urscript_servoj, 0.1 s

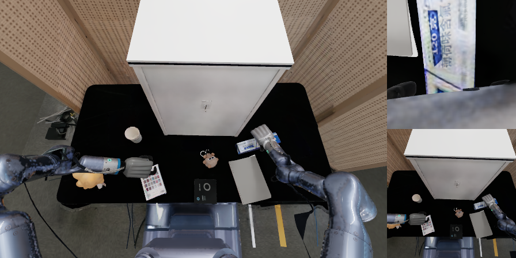R joints 47 -88 2 -57 -52 29 -37, 465 -372 38, -16 -4 -99, 96 23 -17, 88, tips -12 81 134, -18 154 143, -21 85 84, -35 80 71, -51 87 61. L joints -71 -71 34 -76 124 63 15, 333 203 130, 38 20 -90, -15 -95 -27, 91, tips -18 83 133, -13 159 137, 6 84 83, 22 84 71, 39 90 64. Camera 193 -25 891, 38 0 -93, -1 -100 0
servoj([0.8117, -1.5362, 0.0352, -0.9912, -0.9158, 0.5039, -0.6467]) # right
rq_move(21) # right
set_thumb([-0.012, 0.081, 0.134]) # right
set_index([-0.018, 0.154, 0.143]) # right
set_middle([-0.021, 0.085, 0.084]) # right
set_ring([-0.035, 0.080, 0.071]) # right
set_little([-0.051, 0.087, 0.061]) # right
servoj([-1.2369, -1.2320, 0.5923, -1.3295, 2.1669, 1.1041, 0.2662]) # left
rq_move(11) # left
set_thumb([-0.018, 0.083, 0.133]) # left
set_index([-0.013, 0.159, 0.137]) # left
set_middle([0.006, 0.084, 0.083]) # left
set_ring([0.022, 0.084, 0.071]) # left
set_little([0.039, 0.090, 0.064]) # left

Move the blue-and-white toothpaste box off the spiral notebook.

servoj([0.8047, -1.5693, 0.0382, -0.9414, -0.9495, 0.4950, -0.6156]) # right
rq_move(30) # right
rq_move(0) # left
set_index([-0.012, 0.159, 0.137]) # left
